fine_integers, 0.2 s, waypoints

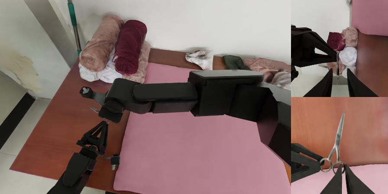R 412 150 126, 10 36 -93, 96 -27 0, 6. L 366 173 111, 94 -34 -1, -1 1 -100, 25. Base. Camera 219 26 567, 51 0 -86, 0 -100 1
41172,15021,12595,-22909,-17422,-4439,563,36620,17264,11131,-10302,14707,-14458,2487,0,0,0

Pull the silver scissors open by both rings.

41165,15028,12604,-22895,-17408,-4456,0,36719,17141,11346,-10320,14629,-14522,2468,-25,-1,-7
